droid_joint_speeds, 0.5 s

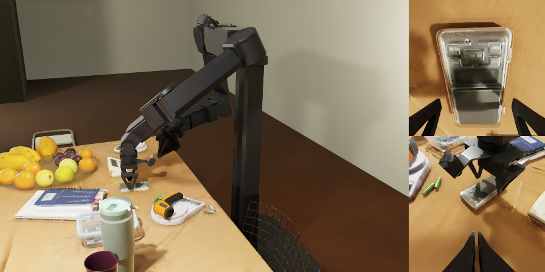R joints 13 5 24 -98 2 18 23, 421 12 97, 64 59 -49, 67 -74 0, 3. L joints 62 -13 -112 62 -69 -37 40, 570 96 29, 1 0 -100, 16 99 0, 80. Torso joints 17. Base. Camera 833 1705 817, -32 -88 -34, -94 34 0

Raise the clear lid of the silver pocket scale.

[0.00, 0.00, 0.00, 0.00, 0.00, 0.00, 0.00, 0.96, -0.01, 0.00, 0.00, -0.03, 0.00, 0.01, 0.01, 0.21, 0.000, 0.000, 0.000, 0.000]
